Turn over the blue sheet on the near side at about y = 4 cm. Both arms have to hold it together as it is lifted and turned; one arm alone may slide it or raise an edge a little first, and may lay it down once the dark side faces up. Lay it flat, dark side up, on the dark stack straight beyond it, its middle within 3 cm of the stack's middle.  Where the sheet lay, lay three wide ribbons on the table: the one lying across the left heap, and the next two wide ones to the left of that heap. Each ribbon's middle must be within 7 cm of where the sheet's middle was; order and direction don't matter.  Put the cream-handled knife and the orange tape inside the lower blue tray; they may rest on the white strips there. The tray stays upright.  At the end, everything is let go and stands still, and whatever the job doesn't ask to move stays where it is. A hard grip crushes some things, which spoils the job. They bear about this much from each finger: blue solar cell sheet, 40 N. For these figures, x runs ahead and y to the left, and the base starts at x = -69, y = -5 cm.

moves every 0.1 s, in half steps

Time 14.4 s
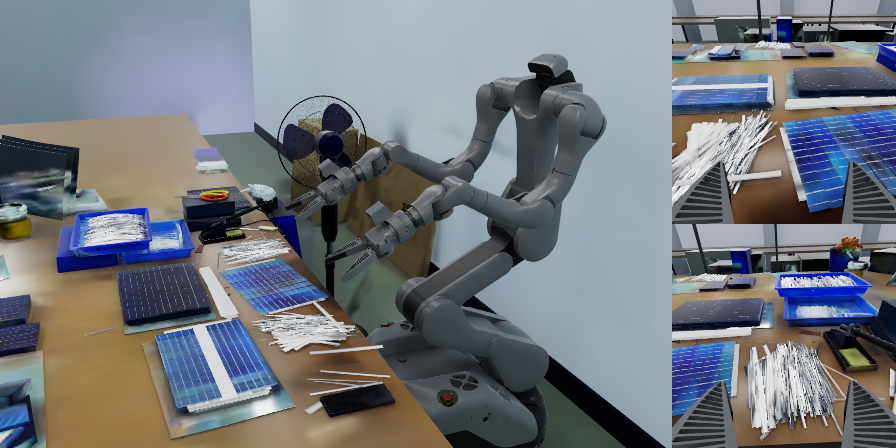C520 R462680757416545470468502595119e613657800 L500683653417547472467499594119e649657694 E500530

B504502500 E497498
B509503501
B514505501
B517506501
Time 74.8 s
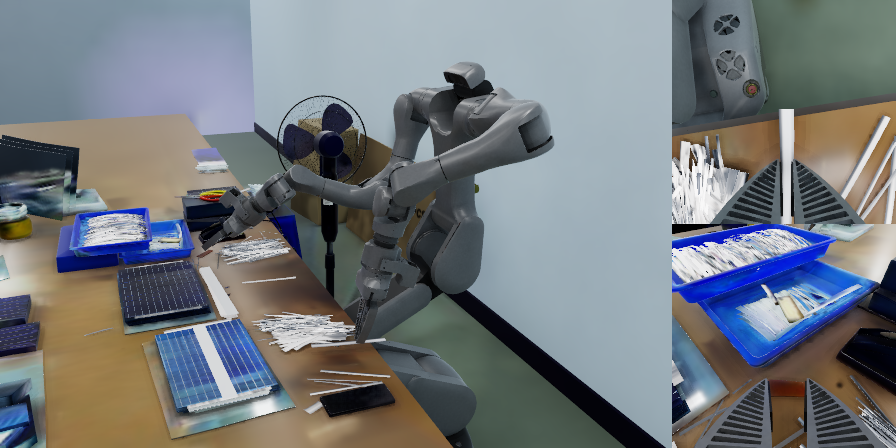C520 R396699737429564528537500593035e536655732 L516700589478597495520499402010e596563582 E500530

L502500507
L500500504
hold
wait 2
R500500500500494500500 L485488522
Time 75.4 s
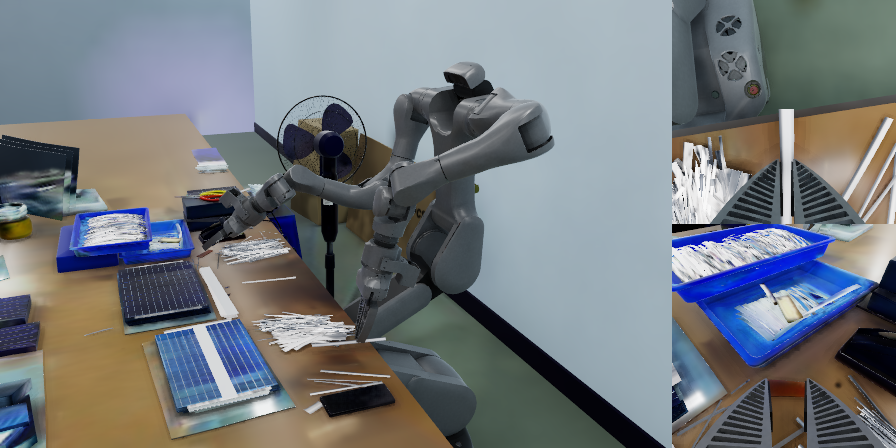C520 R396699737429564528536500593035e536655733 L516700590478598496520500402010e595563583 E500530

R499498502500486500500 L473476545500498500500
R500498506500482500500 L466476551
R500498506502482501500e509508510 L469484548
R500498506503484499500e507504505 L468490552
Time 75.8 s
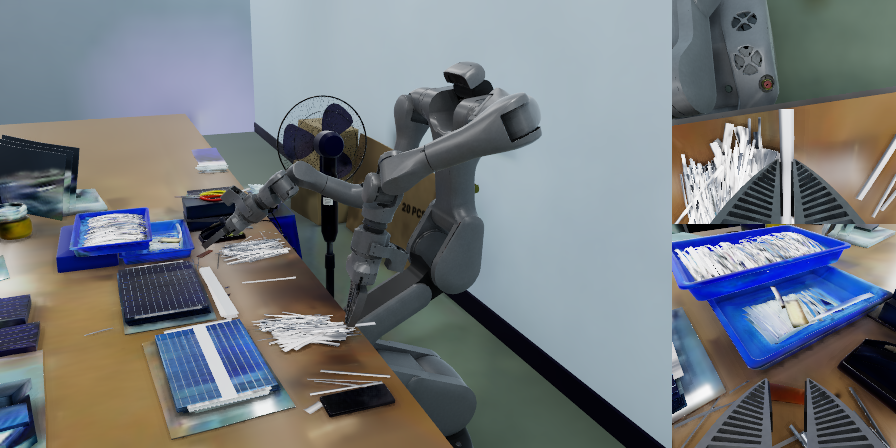C520 R395699738426563521527499596035e537657736 L511695600478597496521500402010e589559584 E500530

R504502495499482497500 L466494558498500499500
R502498501498482499500 L464500562
R501498509501484498500 L464506562498498499500
R500498504501490498500 L479508539
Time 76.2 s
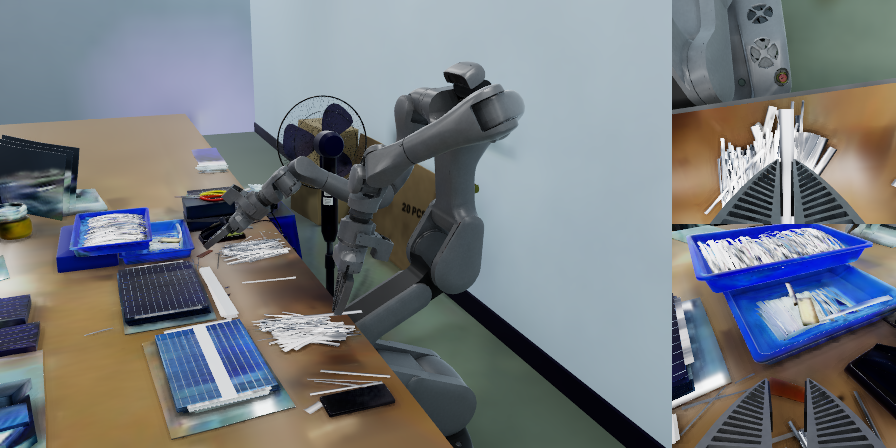C520 R396699738425565511514499599035e537659742 L503694613478597495522500403010e576555588 E500530

R499498504500490500500 L481508540
R500498500500484500500 L470504553
R500498506500482500500 L465504560
R500496506500482500500 L467508560e447508523
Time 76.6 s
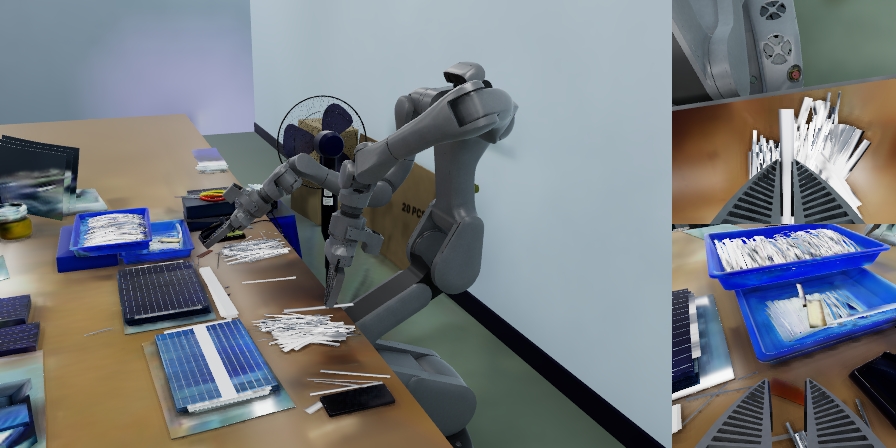C520 R396698738424565504505500600035e536660748 L498694622478597495522500403010e568554592 E500530

R500496506503484499500 L463508559500498500500e446512525
R500496506503484499500 L468510558
R499496504501482498500e487498564 L466508558
R500498506501482498500e485496569 L463506559497498501500
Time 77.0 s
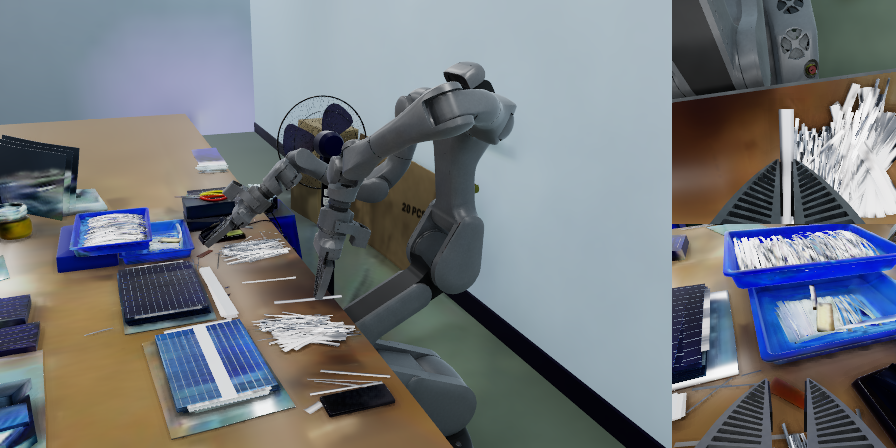C520 R396697738425566494491499600035e533660759 L489694636478597495524500403010e556555599 E500530

R498500510503482499500 L463506559
R500500504503482499500 L463508561
R501500503503484499500 L463508561500498500500
R501502503501482496500 L463506561
